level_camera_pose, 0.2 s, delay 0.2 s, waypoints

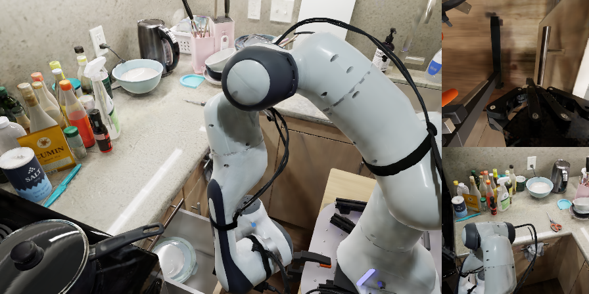R 82 887 427, 7 100 -3, -92 8 39, 0. Camera 674, 0 65 76, 100 0 0
R521722357507600497408508539000

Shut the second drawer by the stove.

R512721361509600496408510538000
